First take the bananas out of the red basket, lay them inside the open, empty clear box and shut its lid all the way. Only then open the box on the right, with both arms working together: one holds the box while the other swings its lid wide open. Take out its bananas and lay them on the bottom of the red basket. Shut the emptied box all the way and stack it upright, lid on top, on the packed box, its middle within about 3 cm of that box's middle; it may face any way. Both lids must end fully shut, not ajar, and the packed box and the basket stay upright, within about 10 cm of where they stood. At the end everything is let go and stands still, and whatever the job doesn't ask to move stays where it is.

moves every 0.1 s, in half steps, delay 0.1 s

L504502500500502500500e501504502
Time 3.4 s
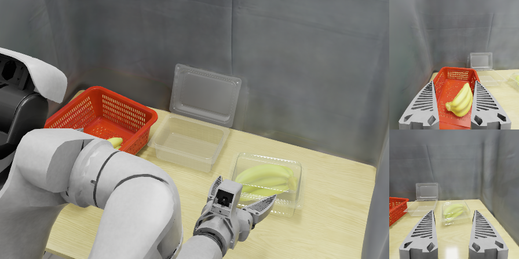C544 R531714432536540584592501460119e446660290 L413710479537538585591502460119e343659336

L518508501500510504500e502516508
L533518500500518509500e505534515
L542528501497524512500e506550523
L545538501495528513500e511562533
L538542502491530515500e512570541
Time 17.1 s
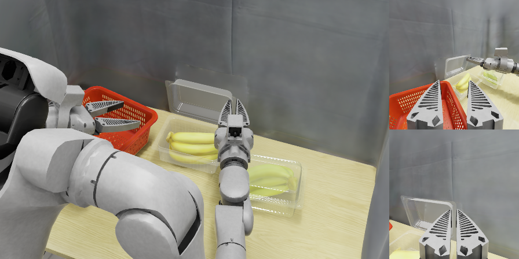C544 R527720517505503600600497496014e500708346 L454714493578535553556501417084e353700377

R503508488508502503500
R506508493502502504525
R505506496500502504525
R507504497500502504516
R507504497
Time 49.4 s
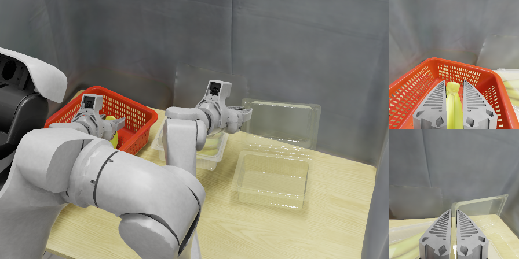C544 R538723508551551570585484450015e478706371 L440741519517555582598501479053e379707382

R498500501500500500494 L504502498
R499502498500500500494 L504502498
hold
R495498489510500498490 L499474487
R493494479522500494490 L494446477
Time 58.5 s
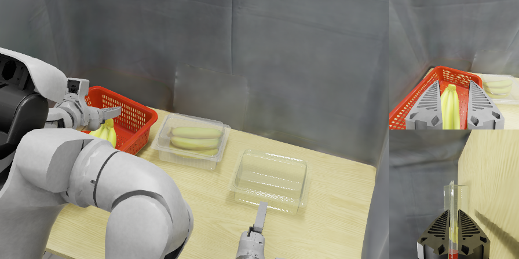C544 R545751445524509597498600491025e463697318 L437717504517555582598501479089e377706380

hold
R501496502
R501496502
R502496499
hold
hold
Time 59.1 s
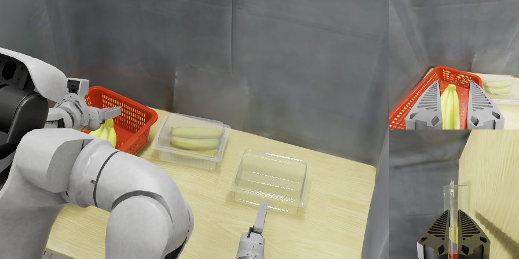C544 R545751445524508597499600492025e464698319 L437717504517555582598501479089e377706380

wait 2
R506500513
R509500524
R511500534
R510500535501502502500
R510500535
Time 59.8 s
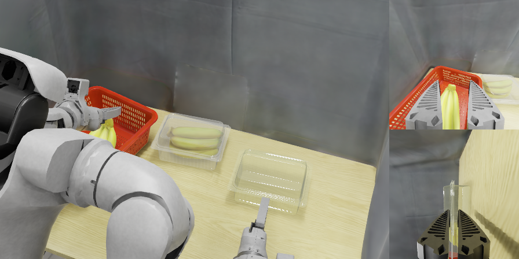C544 R547751449524508597499600492025e465699321 L437717504517555582598501479089e377706380

R510500535
R506500523500502500481
R502500510500502500481
R499502503500500500494
R499500503500500500495
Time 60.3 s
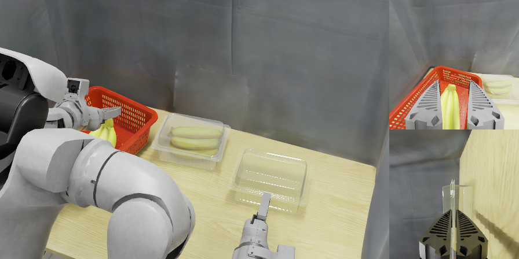C544 R549751454526508596498600493011e466701325 L437717504517555582598501479089e377706380

R499500503500500500496
hold
R498454501
R500408500
R498382496
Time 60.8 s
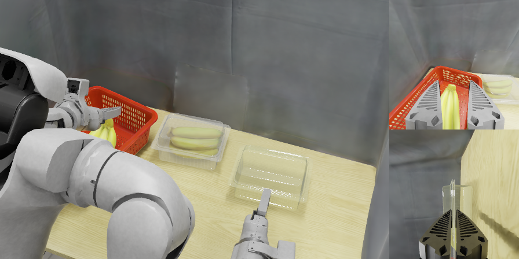C544 R549745455526508596499600492011e464700324 L437717504517555582598501479089e377706380

R497384493
R476398509
R454414525500498500490
R442450537501496502490e482484484
R443482539e492490486
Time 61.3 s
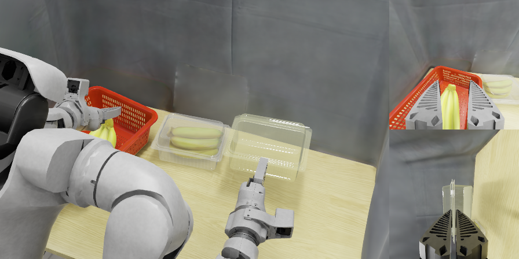C544 R543721459524508597498600493011e457696320 L437717504517555582598501479089e377706380

R444502537499496498490
R466502522
R465500525
R453498537501498502490
R445492543e496498502
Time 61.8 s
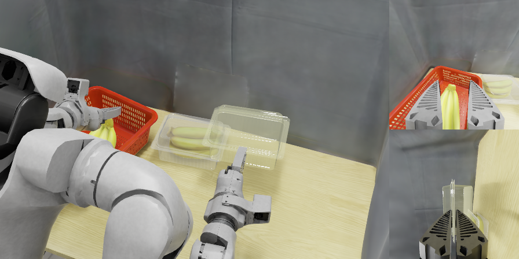C544 R530721468522508597499600492011e454694320 L437717504517555582598501479089e377706380

R469494528e509500491
R468498526501498497490
R454500534499496498490
R443498544
R467500528500498500490
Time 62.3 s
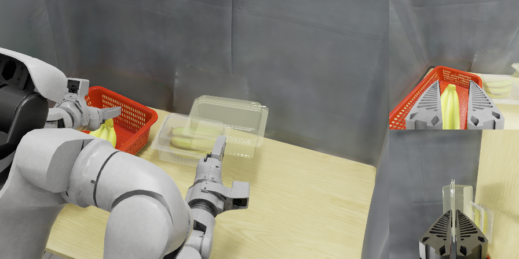C544 R518720477519508598499600492011e453694321 L437717504517555582598501479089e377706380

R467500528e508506503
R453502537500498500490e507506506
R448502539502496499490
R469502528
R474498525
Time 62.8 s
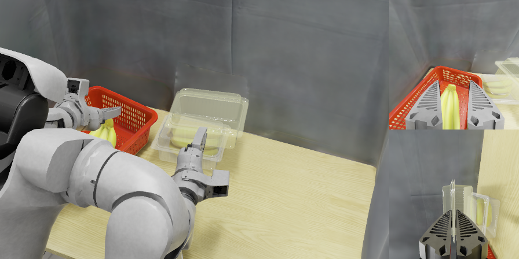C544 R506721486517508598499600492011e452695323 L437717504517555582598501479089e377706380

R473498523500498500490
R472498521e511508504
R480500518e515508500
R484502514
R487500510
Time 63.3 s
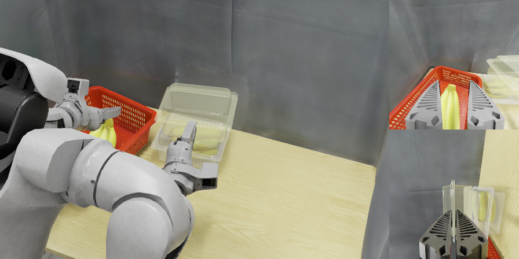C544 R500720491516508598499600492011e452696325 L437717504517555582598501479089e377706380

R489500509
R493500508e511506499
R493502508500498500490e514508498
R492502506
R492502506
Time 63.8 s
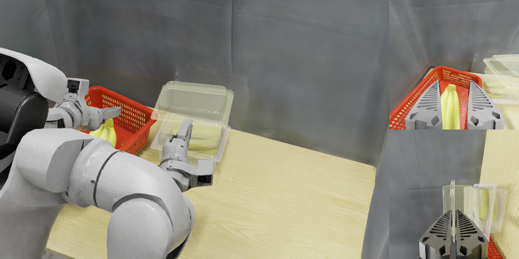C544 R497720493515507599500600492011e453696326 L437717504517555582598501479089e377706380

R491502504
R497500503
R499500503
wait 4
R499512498
R498524496
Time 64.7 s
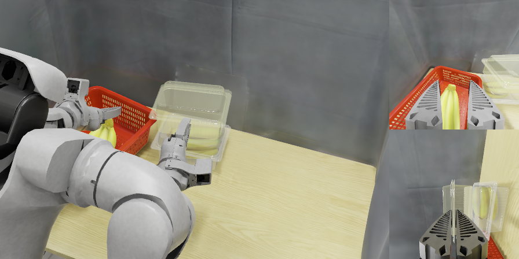C544 R496721494515508599500600492011e453697327 L437717504517555582598501479089e377706380

R498530496
R501532497
R504520498
R505508497
R505506497498500501518
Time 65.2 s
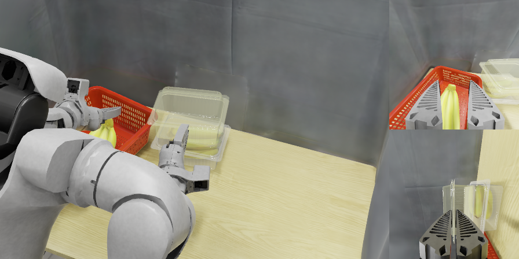C544 R495726494514507599500600493011e454697327 L437717504517555582598501479089e377706380

R505506497498500501518
R505506497500500500515
R504502498
hold
hold
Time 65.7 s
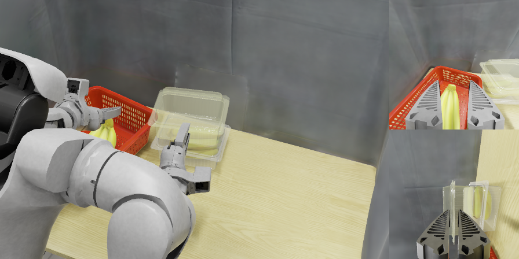C544 R496727493515507599500600493027e454697326 L437717504517555582598501479089e377706380

hold
R496498478
R493496455
R489486437498500501540
R487472433498500501540
R485460430498500501530
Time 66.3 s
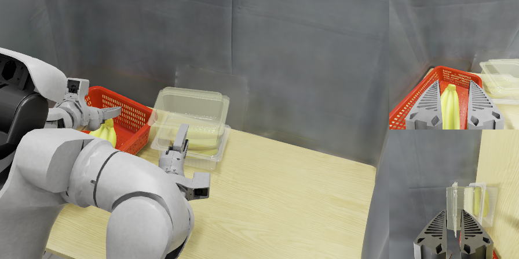C544 R495723485515507599500600493054e453693320 L437717504517555582598501479089e377706380

R483454429498500501512
R485474454498500501506
R491496480
R494502496
R497502497
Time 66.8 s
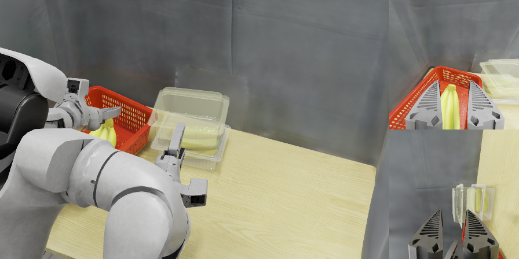C544 R493716475515507599499600493074e451686309 L437717504517555582598501479089e377706380

R497502499
hold
hold
hold
hold
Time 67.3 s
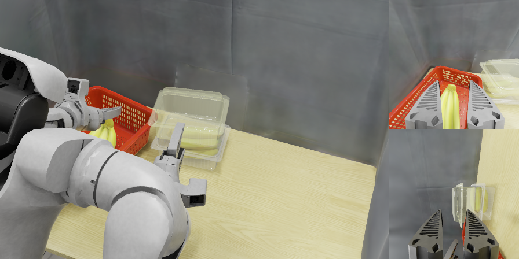C544 R492716475515507599499600493074e451686309 L437717504517555582598501479089e377706380

hold
hold
hold
hold
hold
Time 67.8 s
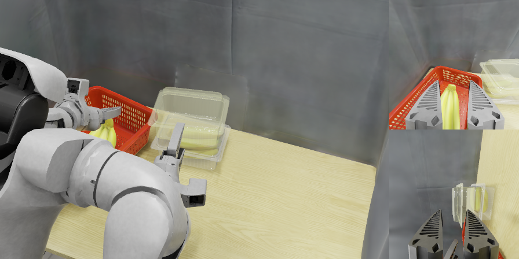C544 R492716475515507599499600493074e451686309 L437717504517555582598501479089e377706380

hold
hold
hold
hold
hold
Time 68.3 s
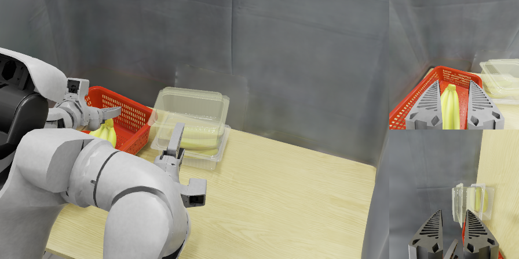C544 R492716475515507599499600493074e451686309 L437717504517555582598501479089e377706380

done
